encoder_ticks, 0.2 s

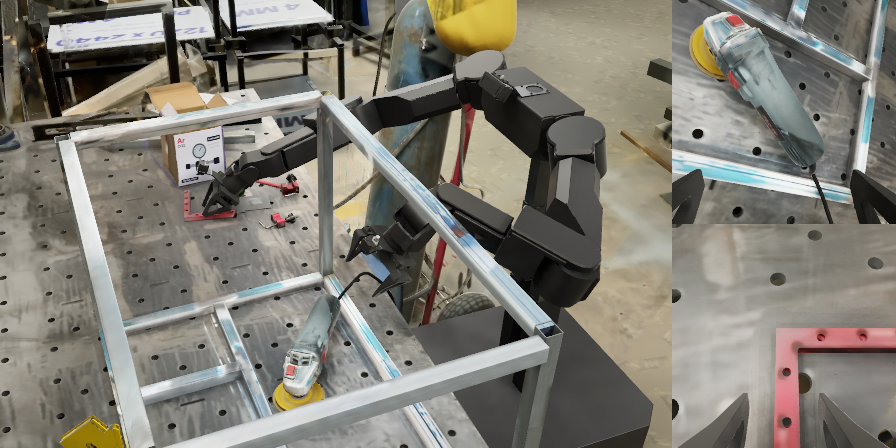R joints -66 25 69 -38 -72 -22 32, 730 -332 34, 71 -14 -69, -19 -98 0, 42. L joints 75 -53 -63 105 104 67 -47, 529 293 217, 60 -15 -78, 28 -88 39, 89. Camera 996 1425 1175, -28 -78 -56, -94 34 0
1297,2328,2828,1613,1226,1796,2417,42,2899,1439,1335,3243,3235,2806,1516,89

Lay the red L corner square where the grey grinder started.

1299,2317,2829,1646,1226,1811,2409,42,2899,1439,1335,3243,3235,2806,1516,90
